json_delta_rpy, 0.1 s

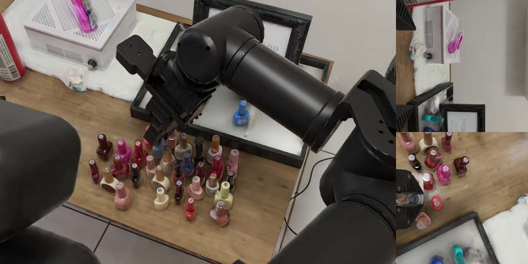R 434 2 93, 12 27 -95, 91 -42 -1, 15. L 382 240 144, 96 -13 -25, -13 -99 0, 108. Camera -41 -225 871, 54 17 -83, 32 -95 2

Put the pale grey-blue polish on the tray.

{"right": {"position": {"x": 0.3, "y": -0.8, "z": 22.3}, "grip": 0.03}}
